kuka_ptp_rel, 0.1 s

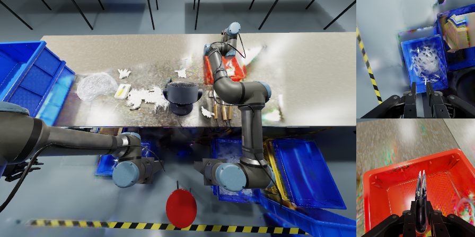R joints -88 -160 -25 -54 84 11, 1020 -372 112, 54 -10 -84, -18 -98 0, 22. L joints 11 -109 -101 -61 91 23, 17 838 106, 0 -1 -100, 98 -22 0, 22. Camera 77 -6 758, 37 2 -93, 2 -100 -1

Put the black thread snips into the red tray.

R: PTP_REL {A1 0.05, A2 0.06, A3 -0.19, A4 0.13, A5 -0.17, A6 0.07}
R: GRIP(0.0)
L: GRIP(22.0)
